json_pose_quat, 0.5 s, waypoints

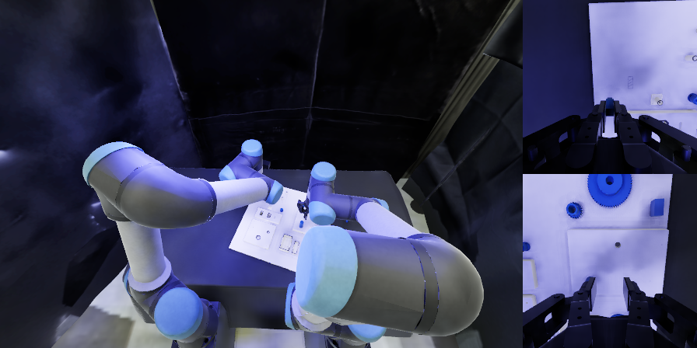R 370 -174 87, 0 1 -100, -33 -94 0, 32. L 499 64 74, 0 1 -100, -35 -94 0, 9. Camera -120 5 932, 65 3 -76, 2 -100 -2
{"right": {"position": [0.370, -0.174, 0.087], "rotation": [0.002, -0.986, 0.166, 0.002], "gripper": 0.032}, "left": {"position": [0.499, 0.064, 0.074], "rotation": [0.003, -0.984, 0.176, 0.003], "gripper": 0.009}}

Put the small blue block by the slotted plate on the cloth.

{"right": {"position": [0.365, -0.139, 0.085], "rotation": [0.003, -0.986, 0.165, 0.003]}, "left": {"position": [0.474, 0.196, 0.061], "rotation": [-0.001, -0.984, 0.177, 0.003], "gripper": 0.000}}
